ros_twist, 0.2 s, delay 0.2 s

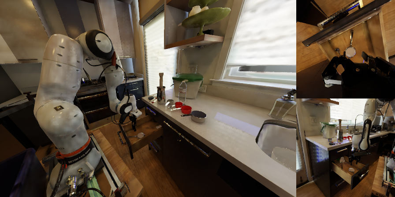R 381 68 -189, 0 0 -100, 65 76 0, 66. Camera 54 -466 379, 64 65 -41, 69 -72 -7

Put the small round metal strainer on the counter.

twist: {linear: {x: -0.024, y: 0.028, z: -0.133}, angular: {x: 0.00, y: -0.01, z: -0.04}}
gripper: {position: 0.032}
